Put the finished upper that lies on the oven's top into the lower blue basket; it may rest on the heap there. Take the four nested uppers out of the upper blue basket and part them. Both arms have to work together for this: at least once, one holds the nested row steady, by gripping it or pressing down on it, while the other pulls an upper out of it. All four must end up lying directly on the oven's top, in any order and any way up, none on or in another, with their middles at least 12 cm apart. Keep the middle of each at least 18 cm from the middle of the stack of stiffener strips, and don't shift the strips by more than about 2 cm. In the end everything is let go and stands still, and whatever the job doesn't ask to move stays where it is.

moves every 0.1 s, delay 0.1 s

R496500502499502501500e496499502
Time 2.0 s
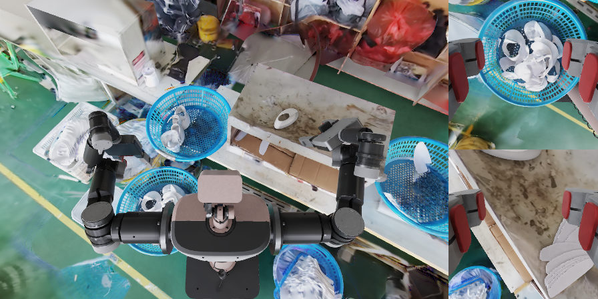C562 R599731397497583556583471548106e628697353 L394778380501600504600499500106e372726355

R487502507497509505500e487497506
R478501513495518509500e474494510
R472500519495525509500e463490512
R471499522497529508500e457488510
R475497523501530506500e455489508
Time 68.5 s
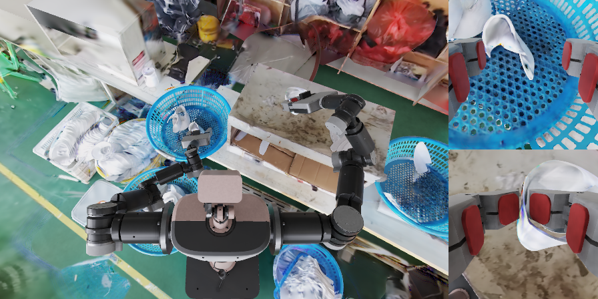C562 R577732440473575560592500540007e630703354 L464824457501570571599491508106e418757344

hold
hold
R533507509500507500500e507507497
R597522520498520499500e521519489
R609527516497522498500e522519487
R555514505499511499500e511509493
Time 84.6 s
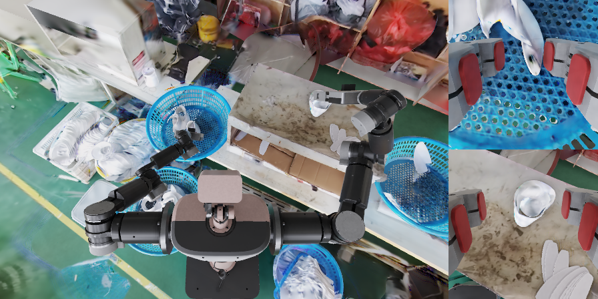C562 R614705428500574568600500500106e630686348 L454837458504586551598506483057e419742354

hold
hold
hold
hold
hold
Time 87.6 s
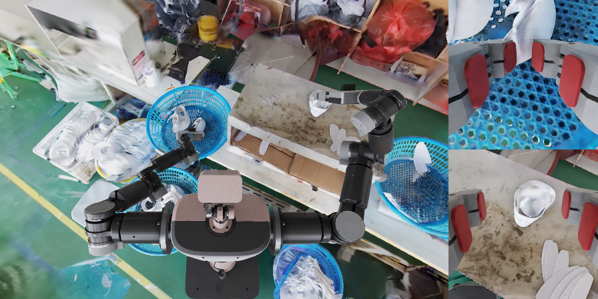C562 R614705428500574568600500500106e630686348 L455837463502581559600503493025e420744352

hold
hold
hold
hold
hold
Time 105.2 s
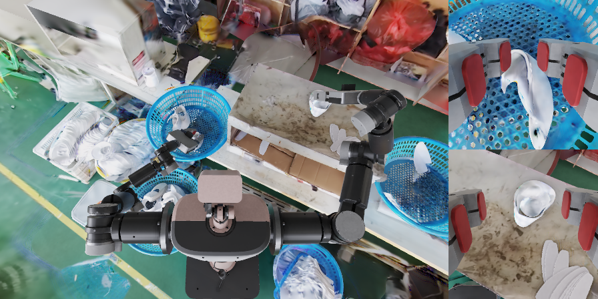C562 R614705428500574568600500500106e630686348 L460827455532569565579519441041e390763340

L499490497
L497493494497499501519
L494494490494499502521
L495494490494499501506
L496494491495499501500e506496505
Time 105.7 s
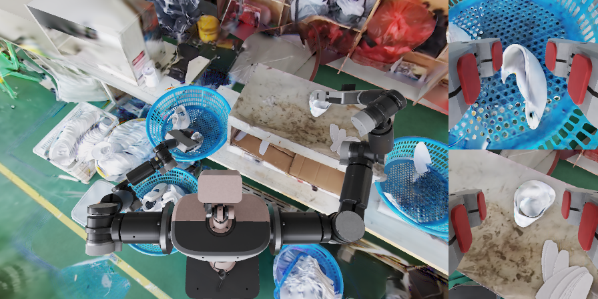C562 R614705428500574568600500500106e630686348 L459824451530573561579516441062e389761342

L497496494497500501500e507499502
L498498494496499500526
L497499493495499501525
L497499493496499501507
L497499494496499501500
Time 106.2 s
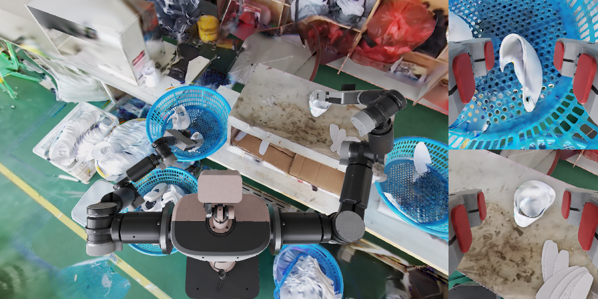C562 R614705428500574568600500500106e630686348 L456822446528579555580512441083e391758345

L497500494496499501500
L497499495497499501500
L498500496497500501500
L499499497498500500525
L498499496498499501525
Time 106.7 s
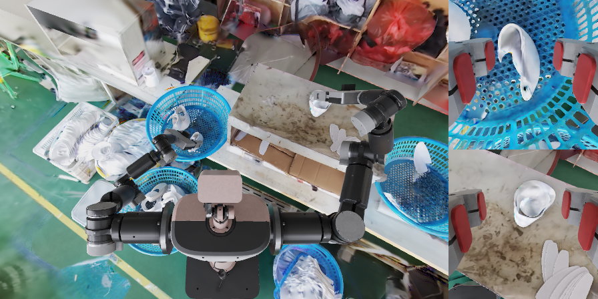C562 R614705428500574568600500500106e630686348 L455822443526583550581510442091e392756347

L497501496497499501507
L499499497
L498499497498500501500
L499500497
L499499498499500500500
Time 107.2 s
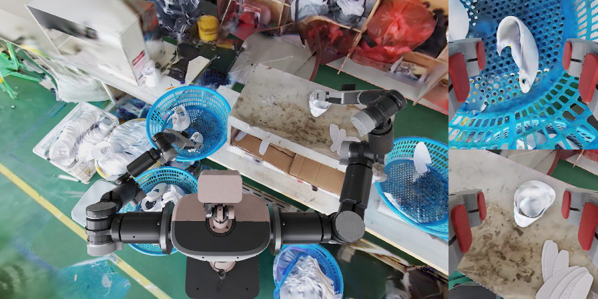C562 R614705428500574568600500500106e630686348 L454822441524585546581508442106e393754349

L498500498498499500500
L499500498
hold
L500500498499500501500
L499500498498500501500
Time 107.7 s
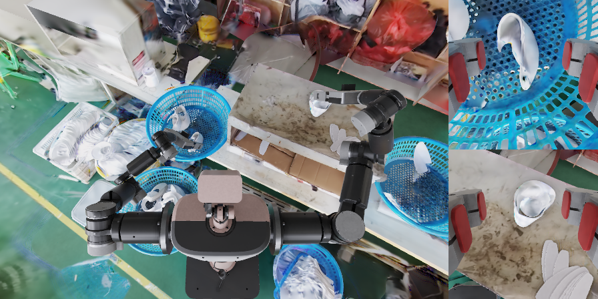C562 R614705428500574568600500500106e630686348 L453822440524586545581508442106e393753349

L499499498
L499499498499500500500
L498501498
L499500498498499500500
L500500498
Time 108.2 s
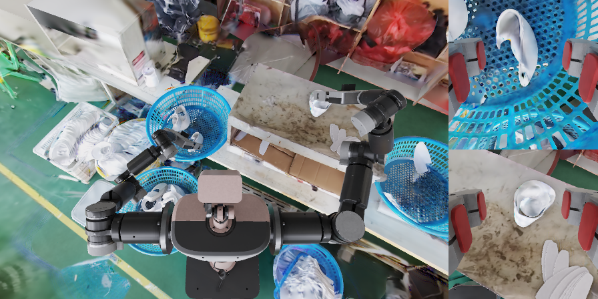C562 R614705428500574568600500500106e630686348 L453822439523588542582506443106e394752350

L499500499
hold
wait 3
L500506499499498500479
L501511498500496500479
L501514497500496500500
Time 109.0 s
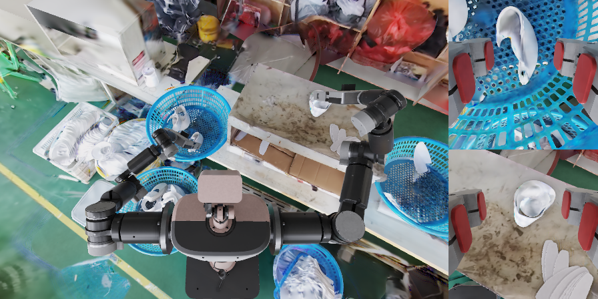C562 R614705428500574568600500500106e630686348 L452823439522588542583506445084e394752351

L500512497
L502509500500499500469
L501512502500498500470
L501514501
L501509500
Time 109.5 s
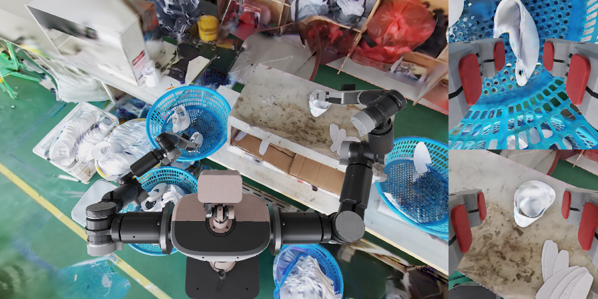C562 R614705428500574568600500500106e630686348 L453829439520588543585506448056e396754349

L501509501
L501512503
L501512502
L501511502
L502513503
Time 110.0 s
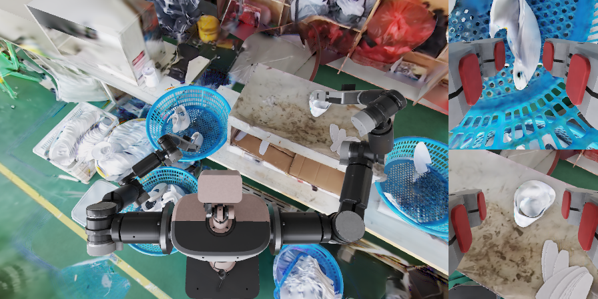C562 R614705428500574568600500500106e630686348 L453834440520588543586506449055e397755348

L501511503
L500505501500500500472
L500501500500500500473
hold
hold
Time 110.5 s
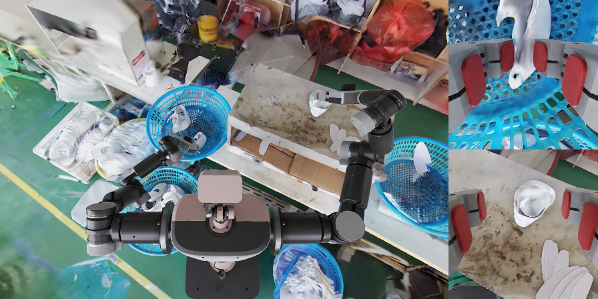C562 R614705428500574568600500500106e630686348 L454838441520588543586506449026e398756348

hold
hold
L500500500500500500532
L500500500500500501532
L500500500500500500509
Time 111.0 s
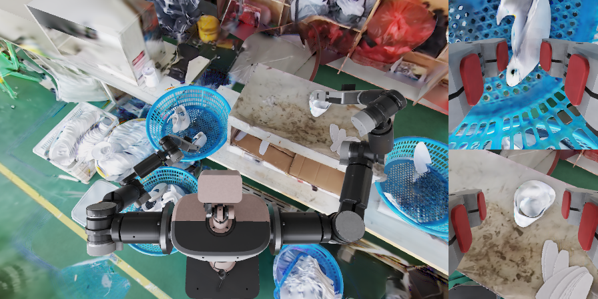C562 R614705428500574568600500500106e630686348 L454838441520588543586506449046e398756348

hold
hold
hold
hold
hold
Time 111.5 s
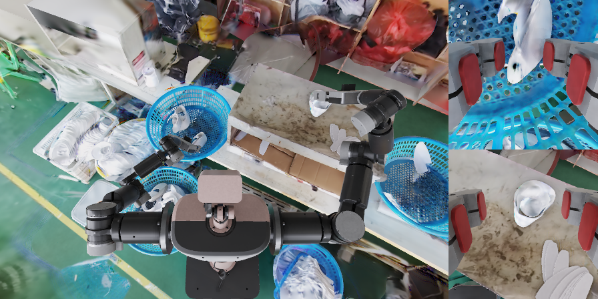C562 R614705428500574568600500500106e630686348 L453838441519588543586506449056e398756348

hold
hold
hold
hold
hold
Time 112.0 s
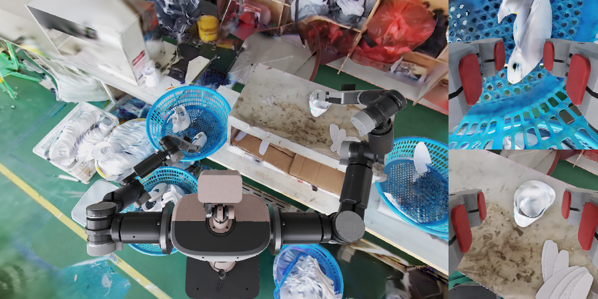C562 R614705428500574568600500500106e630686348 L453838441519588543586506449056e398756348

hold
hold
hold
hold
hold
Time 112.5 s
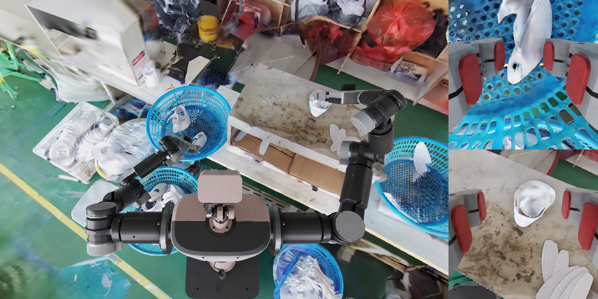C562 R614705428500574568600500500106e630686348 L453838441519588543586506449056e398756348

hold
hold
hold
hold
hold
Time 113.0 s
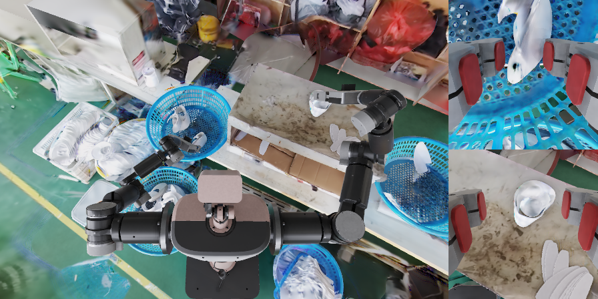C562 R614705428500574568600500500106e630686348 L453838441519588543586506449056e398756348

hold
hold
hold
hold
hold
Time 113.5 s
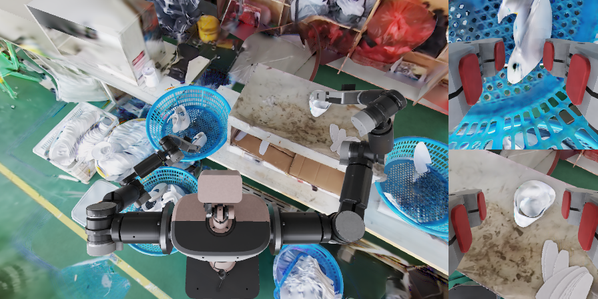C562 R614705428500574568600500500106e630686348 L453838441519588543586506449056e398756348

hold
hold
hold
hold
hold
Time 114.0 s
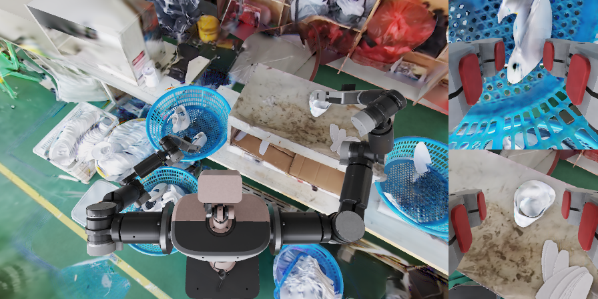C562 R614705428500574568600500500106e630686348 L453838441519588543586506449056e398756348

hold
hold
hold
hold
hold
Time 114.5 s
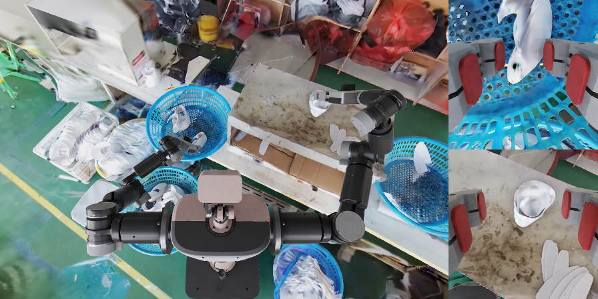C562 R614705428500574568600500500106e630686348 L453838441519588543586506449056e398756348

hold
hold
hold
hold
L500494500
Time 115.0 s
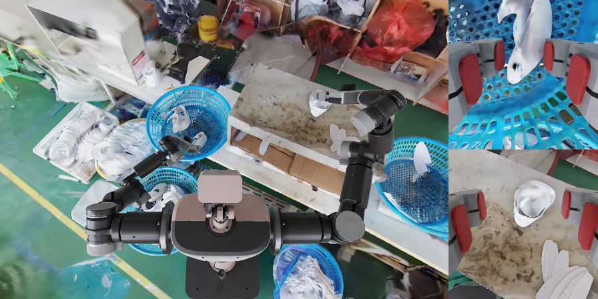C562 R614705428500574568600500500106e630686348 L453838441519588543586506449056e398756348

L500488500
L501486500
L500486500
L500486501
L500492501
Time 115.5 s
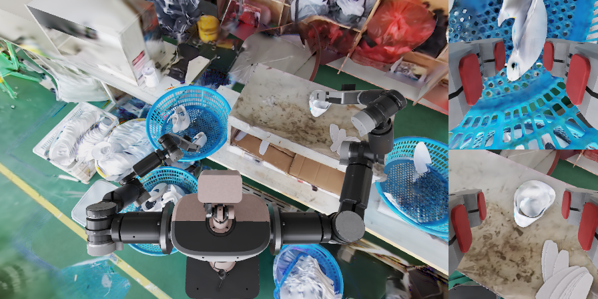C562 R614705428500574568600500500106e630686348 L454834439520588542585506448056e398755349

L499491502503497499508
L498488503505494498510
L498487504505494498500
L499492502503496499500
L497493505506493498511
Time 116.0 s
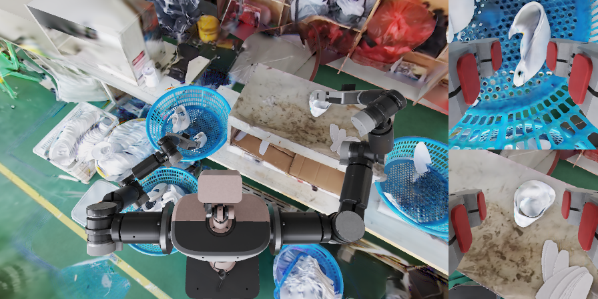C562 R614705428500574568600500500106e630686348 L453827442518585549589507455065e397757347

L496491507509489496510
L498496502505494497500
L498496503505494497512
L495492507509489496511e511520477
L497496503506493498500e512516481
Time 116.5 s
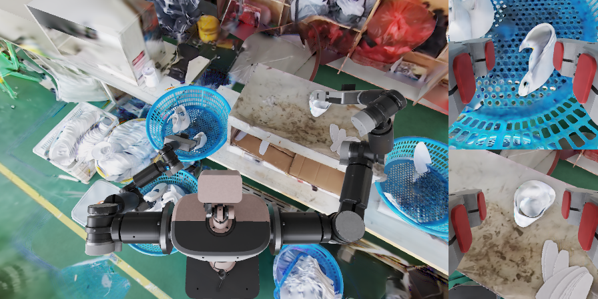C562 R614705428500574568600500500106e630686348 L451822446514576563596507471084e397764340

L499497502505493497511
L497491507509489496511
L498495504506493498500
L497496504506493497511
L495492507509489496511e516511479
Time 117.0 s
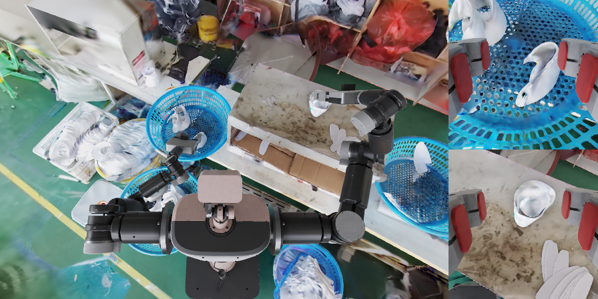C562 R614705428500574568600500500106e630686348 L450818448508566575599503487099e402771331

L498496503506493498500e515508484
hold
hold
hold
hold
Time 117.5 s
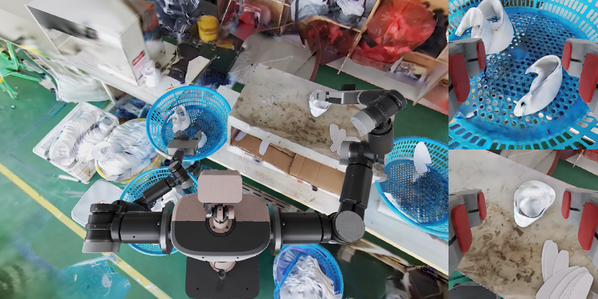C562 R614705428500574568600500500106e630686348 L449816450504561579600501495106e406774326

hold
L500500500499501500500e498499502
L501502501498503501500e494497507
L502503502497506503500e489494511
L503503501495509503500e485491516
L503502501495511503500e481489519
L503500500495512504500e480486520
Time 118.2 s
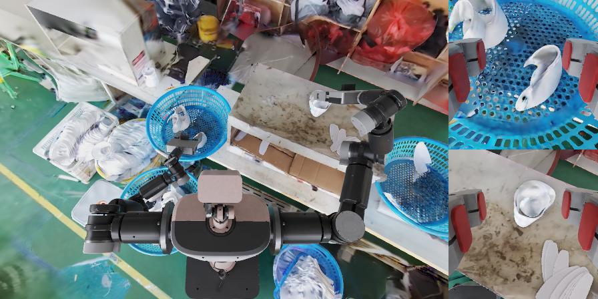C562 R614705428500574568600500500106e630686348 L450819449508566575599503487106e402772330

L502499497494512505500e480484521
L502497496494512504500e480482520
L501496495495512504500e481483517
L500496494496510503500e483485513
L500496494497507502500e486488510
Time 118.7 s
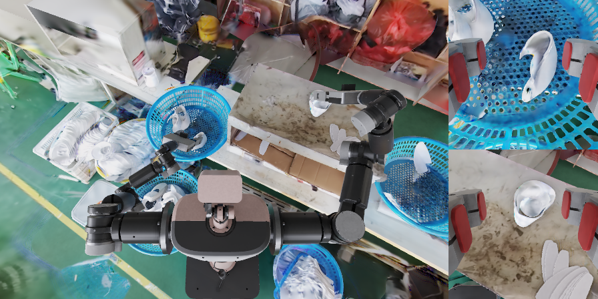C562 R614705428500574568600500500106e630686348 L451820447519575563592508463106e391763341

L500497496498505501500e492492506
L500498499e497497502
hold
hold
hold
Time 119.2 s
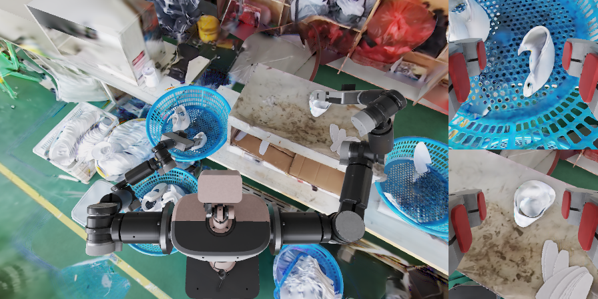C562 R614705428500574568600500500106e630686348 L451819445521577560590509457106e388760343

hold
hold
L503502499499503502500e500497503
L507507495497509504500e499489510
L509511492494514506500e496480516
L507511491493516507500e496472521
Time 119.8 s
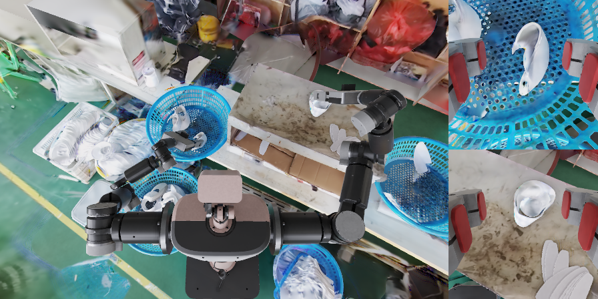C562 R614705428500574568600500500106e630686348 L453820444524579557586510451106e388758345

L505505492494516506500e495469520
L501501494495513504500e496473516
L500498498497507502500e499482510
L499498500e501492504
hold
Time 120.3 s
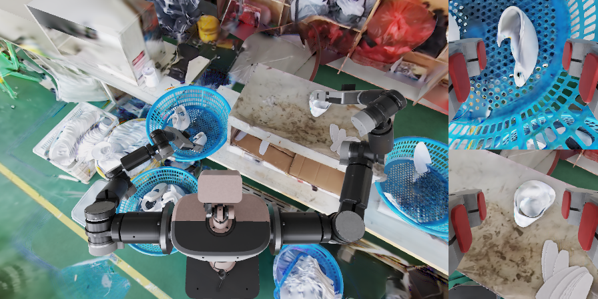C562 R614705428500574568600500500106e630686348 L455824440528586542570511430106e386745353

hold
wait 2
L502505502500501500460
L503511504500501500460
L502512504
L503510503e515511496
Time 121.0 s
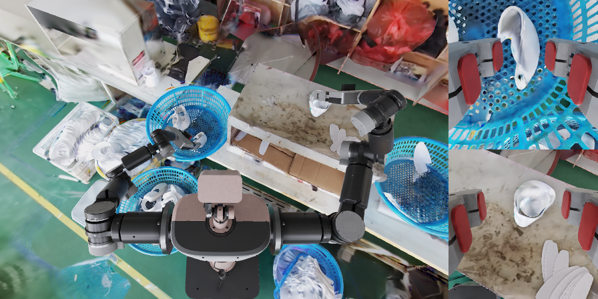C562 R614705428500574568600500500106e630686348 L456826441529586542570511429064e387745354

L503509503e516512495
L504508502499500499494
L502508502499500500495
L501507502
L501506501e506507496
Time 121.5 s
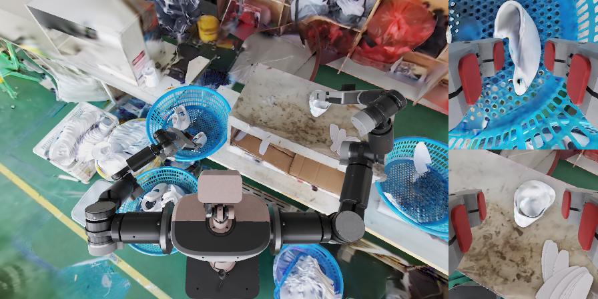C562 R614705428500574568600500500106e630686348 L457831443528587541569511429059e392748353

L501506501e507507496
L502505501
L501504501
L501504501
L501504501
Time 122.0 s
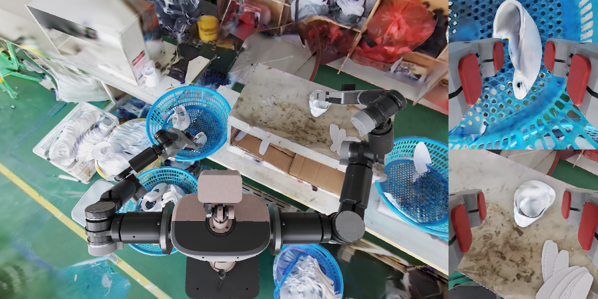C562 R614705428500574568600500500106e630686348 L457833444528587541569511429059e394750352

L500504501
L500503500
L501503500
L501503501
L500503501
